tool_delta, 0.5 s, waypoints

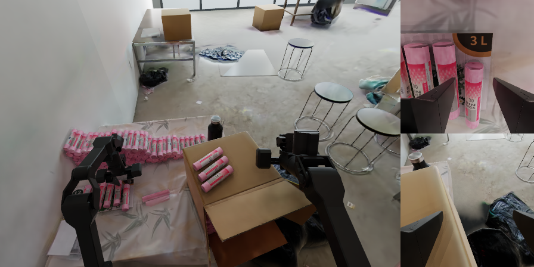R 265 523 418, 2 60 80, 100 1 -3, 86. L -358 764 448, 2 99 -10, 98 0 21, 44. Camera 819, -1 71 71, 100 1 0

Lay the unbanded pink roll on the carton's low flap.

R500500500 L484555502502504433501
